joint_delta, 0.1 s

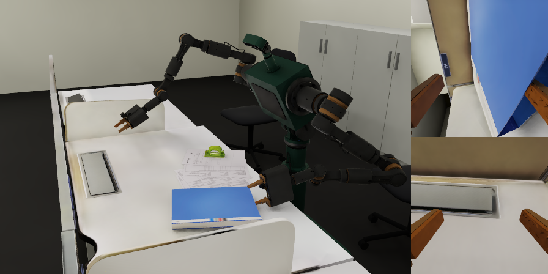R joints 46 79 92 78 -19 -31 5, 706 -352 131, 86 6 -50, 8 -100 1, 72. L joints -62 -75 111 -147 62 23 37, 337 420 70, 97 -8 -24, -24 5 -97, 68. Camera 988 1673 812, -32 -88 -34, -94 35 0

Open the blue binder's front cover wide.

R500500500500500500500499 L504423442524486397446483
